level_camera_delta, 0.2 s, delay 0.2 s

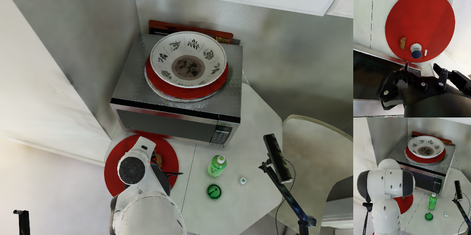R -159 842 280, -13 91 40, -95 0 -31, 80. Camera 1028, 0 87 49, 100 0 0

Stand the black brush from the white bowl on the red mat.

done
